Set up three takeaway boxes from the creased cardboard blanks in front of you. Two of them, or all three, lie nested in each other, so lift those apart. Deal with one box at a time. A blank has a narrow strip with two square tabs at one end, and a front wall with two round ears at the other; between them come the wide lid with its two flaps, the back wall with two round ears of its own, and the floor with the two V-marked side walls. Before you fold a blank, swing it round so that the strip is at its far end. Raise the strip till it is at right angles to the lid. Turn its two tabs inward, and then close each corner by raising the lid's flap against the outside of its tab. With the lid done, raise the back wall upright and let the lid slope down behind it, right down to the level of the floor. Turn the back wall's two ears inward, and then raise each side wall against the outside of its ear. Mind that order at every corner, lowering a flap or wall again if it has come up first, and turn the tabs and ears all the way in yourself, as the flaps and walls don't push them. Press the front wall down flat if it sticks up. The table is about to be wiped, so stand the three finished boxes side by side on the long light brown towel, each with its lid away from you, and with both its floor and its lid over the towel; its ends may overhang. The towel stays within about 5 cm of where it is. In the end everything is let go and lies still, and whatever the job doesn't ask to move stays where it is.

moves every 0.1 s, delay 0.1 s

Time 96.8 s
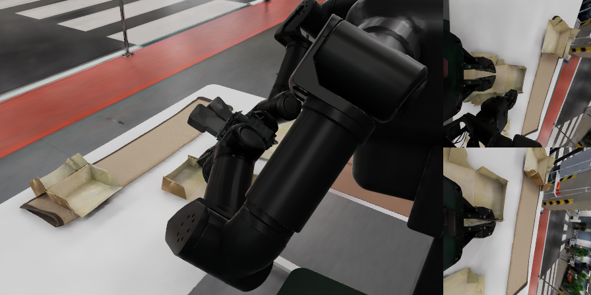C532 R488674510438567542548489587002e571579535 L499662470467583545548474584008e508606356

L538510491507500495500
L538511490507500495500
L536517489506501495492
L533522490505500495492
L521518492502500497500
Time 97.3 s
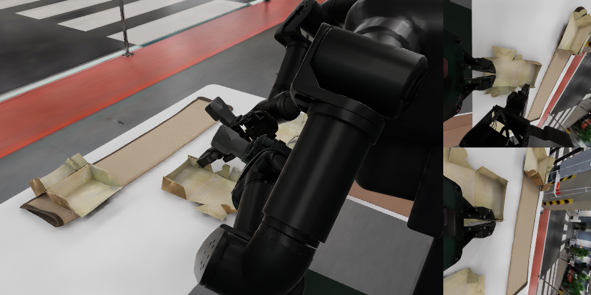C532 R488674510438567542548489587002e571579535 L516667467473578556546460579002e517608346

L513524493
L506531496
L506526496
L492505503
L476489512
